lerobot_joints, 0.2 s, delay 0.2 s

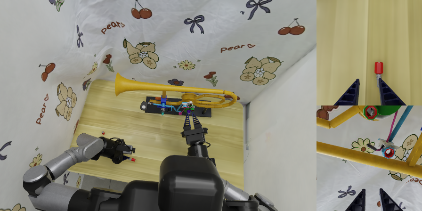R joints -14 -37 52 -121 -109 -51 -19, 442 -81 290, 98 17 2, -16 93 -34, 20. L joints -17 74 -40 -107 -84 -47 -14, 268 216 64, 3 -57 -82, -100 4 -6, 28. Camera 20 56 1292, 41 2 -91, 7 -100 1
{"right_j1.pos": -13.8, "right_j2.pos": -36.5, "right_j3.pos": 52.3, "right_j4.pos": -121.3, "right_j5.pos": -109.2, "right_j6.pos": -50.8, "right_j7.pos": -19.1, "right_grip.pos": 20, "left_j1.pos": -17.1, "left_j2.pos": 73.6, "left_j3.pos": -40.3, "left_j4.pos": -106.6, "left_j5.pos": -84.3, "left_j6.pos": -47.3, "left_j7.pos": -13.7, "left_grip.pos": 27}

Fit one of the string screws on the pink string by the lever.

{"right_j1.pos": -13.8, "right_j2.pos": -36.5, "right_j3.pos": 52.3, "right_j4.pos": -121.3, "right_j5.pos": -109.2, "right_j6.pos": -50.8, "right_j7.pos": -19.1, "right_grip.pos": 20, "left_j1.pos": -18.7, "left_j2.pos": 73.1, "left_j3.pos": -42.5, "left_j4.pos": -106.2, "left_j5.pos": -87.2, "left_j6.pos": -49.8, "left_j7.pos": -14.9, "left_grip.pos": 28}
